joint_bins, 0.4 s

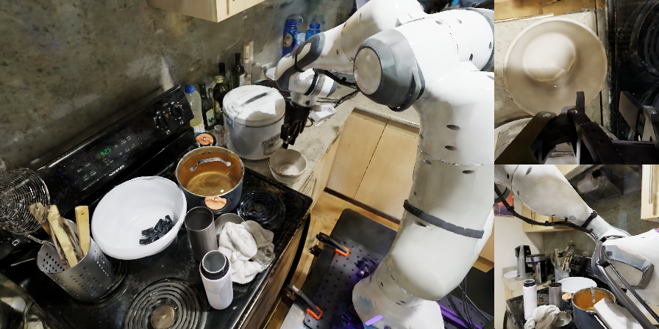R joints -17 19 -25 -118 28 124 -52, 454 -321 132, 6 23 -97, 13 96 24, 36. Camera 158 415 806, 38 -59 -71, -84 -55 0

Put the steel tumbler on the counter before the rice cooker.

152 74 146 89 92 136 178 118
